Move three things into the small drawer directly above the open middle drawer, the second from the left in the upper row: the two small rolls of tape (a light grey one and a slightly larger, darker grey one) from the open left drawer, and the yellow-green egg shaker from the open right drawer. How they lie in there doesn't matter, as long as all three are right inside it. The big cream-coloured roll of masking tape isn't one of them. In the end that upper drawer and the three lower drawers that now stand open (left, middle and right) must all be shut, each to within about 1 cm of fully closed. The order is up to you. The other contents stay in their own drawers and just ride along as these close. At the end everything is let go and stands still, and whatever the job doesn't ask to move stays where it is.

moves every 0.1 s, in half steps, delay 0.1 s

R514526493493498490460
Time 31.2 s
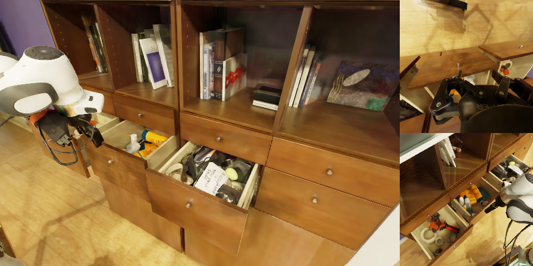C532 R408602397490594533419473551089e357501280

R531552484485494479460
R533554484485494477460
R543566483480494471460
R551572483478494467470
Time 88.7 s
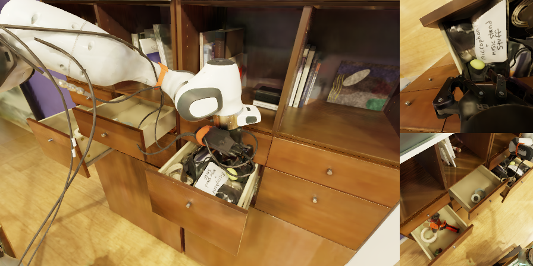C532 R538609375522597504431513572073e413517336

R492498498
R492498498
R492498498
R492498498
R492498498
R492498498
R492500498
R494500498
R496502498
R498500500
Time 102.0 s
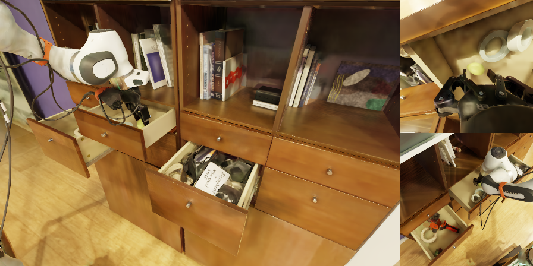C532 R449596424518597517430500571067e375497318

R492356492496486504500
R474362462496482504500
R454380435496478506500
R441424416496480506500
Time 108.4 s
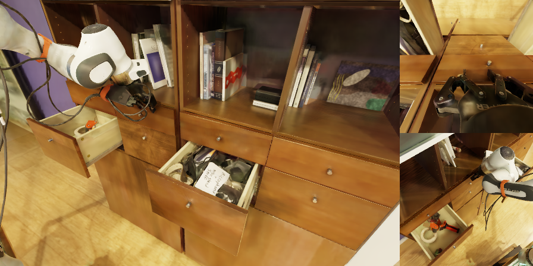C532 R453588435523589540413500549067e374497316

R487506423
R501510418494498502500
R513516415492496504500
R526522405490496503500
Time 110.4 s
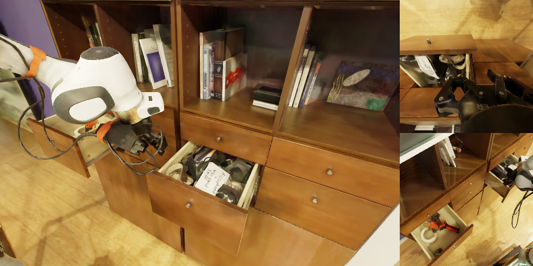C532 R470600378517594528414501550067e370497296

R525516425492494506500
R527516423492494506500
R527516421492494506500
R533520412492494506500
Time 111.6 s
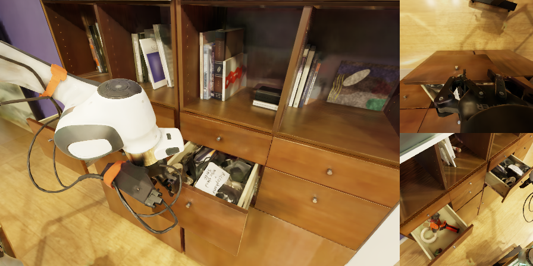C532 R482614349511597521413499550067e376497300

R567524548500496496500
R566512564502496494500
R570506576504496492500
R573504583506496492500
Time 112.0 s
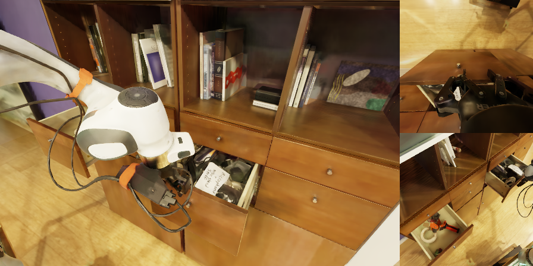C532 R487617354511597522413499549067e382498308

R575498591507498490500
R582496607509500488500
R587494617509500488500
R587494617509500487500
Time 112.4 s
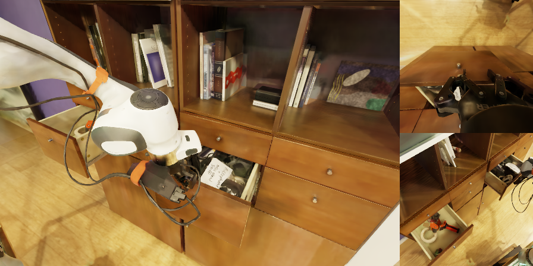C532 R492618361511596526413497548067e386499315

R591494622509500487500
R593494626509500485500
R589494620509500485500
R591496622509500485500
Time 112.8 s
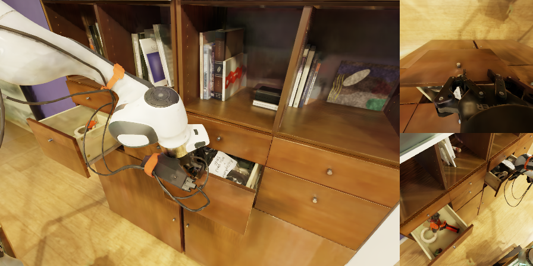C532 R499619375514594532412497548067e391502324

R591496626509500485500
R587496619509500487500
R585496615509500487500
R584496611509500487500
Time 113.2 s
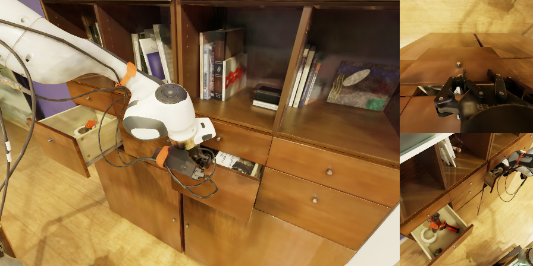C532 R505619386517592535412498548067e395505331

R576496599509500487500
R571496590509500488500
R567496582509500488500
R564496576507500488500
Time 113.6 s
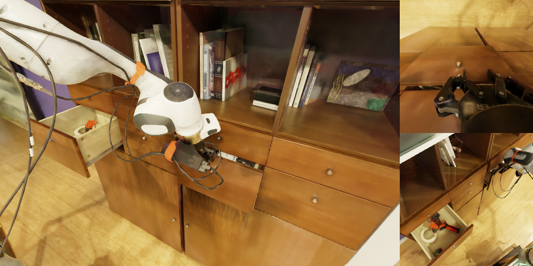C532 R510619394518591538412498548067e398508336

R564496576507500488500
R562496574507500488500
R564496576507500488500
R564496576507500488500
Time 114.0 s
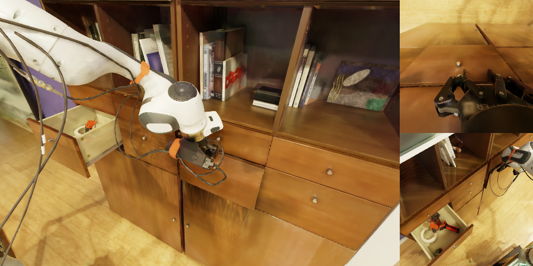C532 R512619399519590540412498548067e400510338

R558496568507500488500
R556496565507502488500
R556496563507502488500
R556496565507502488500
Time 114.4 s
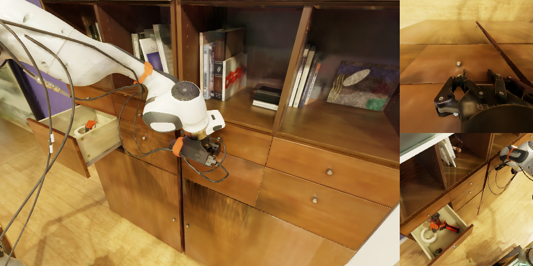C532 R514619402520589541412498548067e401512340

R554496563507500488500
R556494569507502488500
R558494576507502488500
R559492580509502488500
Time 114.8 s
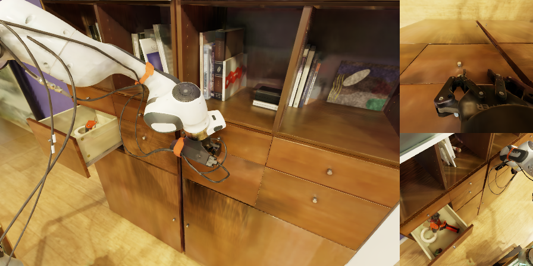C532 R515619402520589541412498548067e402512340

R561492586509502488500
R559492586509502488500
R500500500500500500500
R500500500
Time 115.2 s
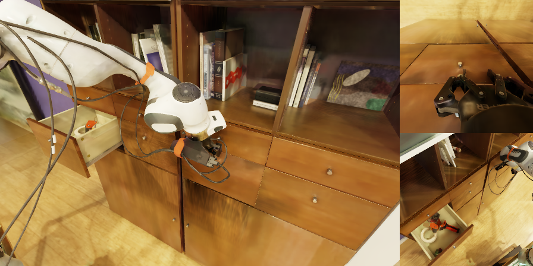C532 R515619402520589541412498548067e402512340

R494500492
R494498494
R492498496
R494498500
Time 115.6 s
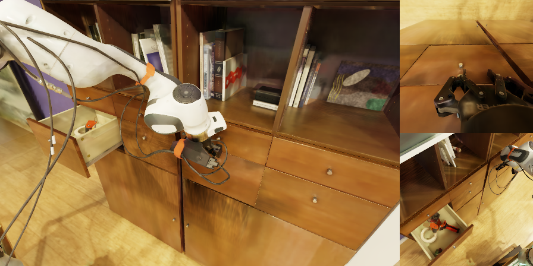C532 R515620401520589541413497549067e402512340

R494498502
R496498504
R496498504
R475498482
R452500461496498500500
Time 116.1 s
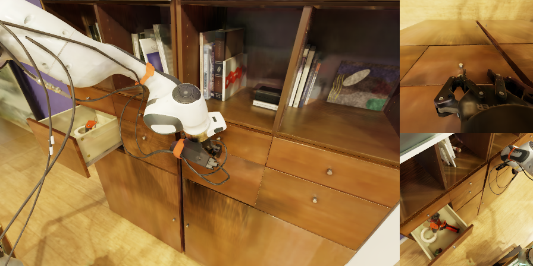C532 R515619400520589541413497549067e401511338

R441498450
R420496459494498500500
R405492474494498500500
R395492488494498500500
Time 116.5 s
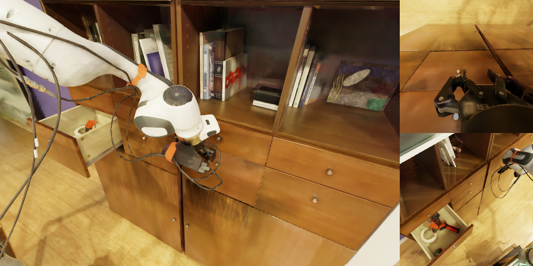C532 R508620395519590539413498549067e398508335

R412492493
R412494495496500502500
R414494491
R408494491494502502500
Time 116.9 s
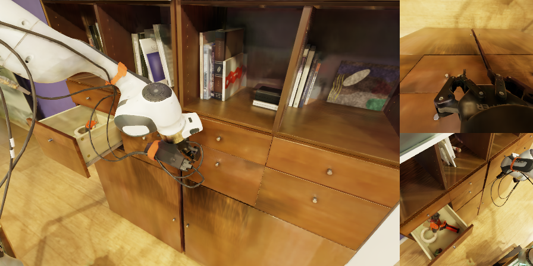C532 R493620395518591537412498547067e390503328

R424494493
R420494495
R416492495498504500500
R408494495496504502500
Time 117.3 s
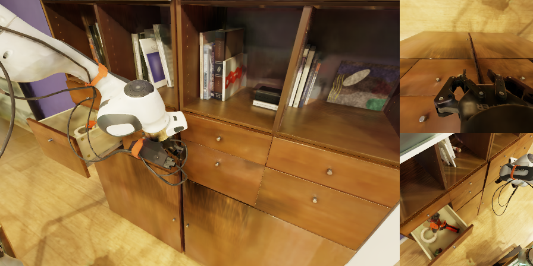C532 R481619395517592534412499547067e385500322

R422492497
R420492501498502500500
R418490501498502500500
R408492500
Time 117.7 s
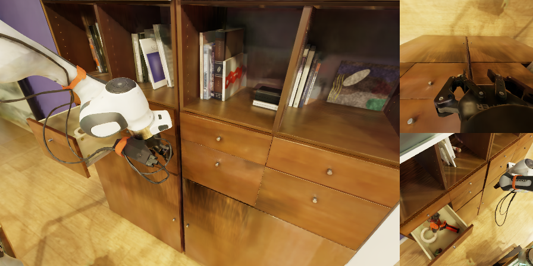C532 R468619395516593532412499547067e380498315

R424492499498502500500
R422492499
R420492497498504502500
R414494497
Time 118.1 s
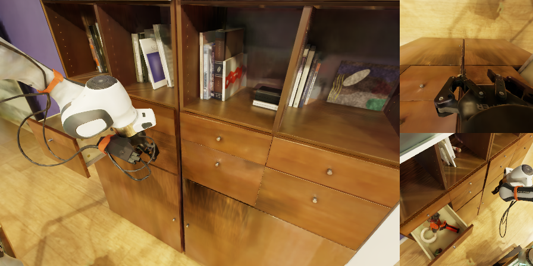C532 R455619396515594530412499547067e375496309

R430494496
R428492494498504502500
R426492494496504502500
R418492495
